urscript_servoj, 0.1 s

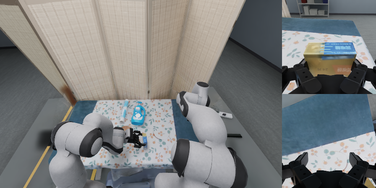R joints -12 -9 -11 -128 -2 119 45, 456 -447 300, 0 0 -100, -93 38 0, 85. L joints -10 14 -14 -148 -106 125 116, 361 -85 108, 4 -91 -42, -100 -5 1, 76. Camera -87 -68 1110, 71 0 -71, -3 -100 -3
servoj([-0.2070, -0.1562, -0.1950, -2.2260, -0.0362, 2.0716, 0.7913]) # right
rq_move(0) # right
servoj([-0.1668, 0.2391, -0.2426, -2.5870, -1.8470, 2.1749, 2.0248]) # left
rq_move(26) # left

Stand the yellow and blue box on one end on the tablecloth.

servoj([-0.1685, 0.2385, -0.2427, -2.5850, -1.8507, 2.1710, 2.0254]) # left
rq_move(27) # left
